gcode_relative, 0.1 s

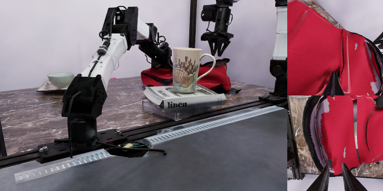R 274 -310 163, -2 17 -98, 99 11 0, 31. L 380 -146 102, 3 -82 -57, -77 -38 51, 0. Camera -552 563 269, 83 -49 -25, -51 -86 -1

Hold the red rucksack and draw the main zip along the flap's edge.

T1 G91 G1 X0.0 Y0.0 Z-0.8 A0.0 B0.0 C0.0 S32.1
T2 G91 G1 X-5.4 Y-5.1 Z-2.6 A-1.0 B-0.3 C-0.5 S0.0
